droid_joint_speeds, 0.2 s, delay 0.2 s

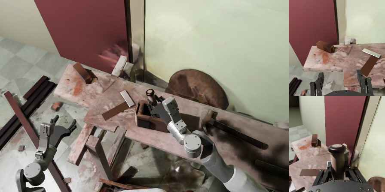R joints 34 42 -34 -127 64 43 -28, 506 -50 275, 85 49 -20, 52 -85 9, 26. L joints 12 28 -28 -126 -29 45 -25, 469 322 184, 93 -27 -24, -28 -96 -1, 72. Camera 48 10 1171, 47 -3 -88, -4 -100 1

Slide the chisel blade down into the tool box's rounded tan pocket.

[-0.05, -0.27, -0.35, 0.33, -0.61, -0.67, 0.01, 1.00, 0.00, 0.00, 0.00, 0.00, 0.00, 0.00, 0.00, 0.00]
